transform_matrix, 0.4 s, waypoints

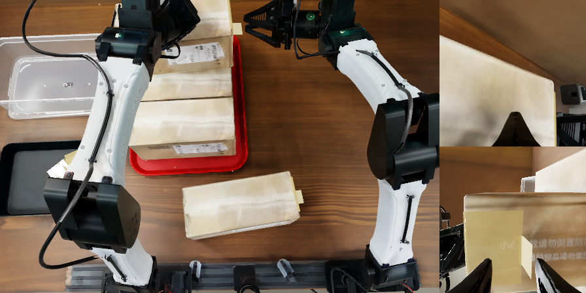R 526 -2 239, 17 98 -14, 1 -14 -99, 34. L 517 120 297, 69 -41 -59, 14 -73 67, 0. Camera 34 67 920, 30 1 -95, -4 -100 -2
right matrix: 0.986 0.011 0.169 0.526 -0.166 -0.140 0.976 -0.002 0.034 -0.990 -0.136 0.239; gripper: 0.034
left matrix: 0.708 0.136 0.693 0.517 0.543 -0.731 -0.412 0.120 0.451 0.668 -0.592 0.297; gripper: 0.000

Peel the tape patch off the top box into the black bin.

right matrix: 0.986 -0.010 0.166 0.529 -0.166 -0.145 0.975 0.000 0.014 -0.989 -0.145 0.228
left matrix: 0.702 0.130 0.700 0.517 0.545 -0.730 -0.412 0.118 0.457 0.671 -0.583 0.301
